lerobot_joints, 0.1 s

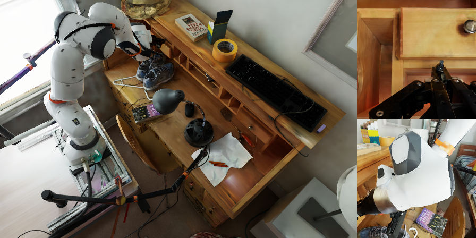R joints 10 23 19 -117 -130 152 137, 640 315 437, 84 11 -53, -12 99 1, 8. Camera 85 -674 1446, 28 42 -86, 83 -56 0
{"j1.pos": 9.9, "j2.pos": 22.9, "j3.pos": 18.8, "j4.pos": -117.0, "j5.pos": -129.6, "j6.pos": 152.1, "j7.pos": 137.0, "grip.pos": 9}

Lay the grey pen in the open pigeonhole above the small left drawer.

{"j1.pos": 9.7, "j2.pos": 25.0, "j3.pos": 18.6, "j4.pos": -114.2, "j5.pos": -131.1, "j6.pos": 152.5, "j7.pos": 136.6, "grip.pos": 0}
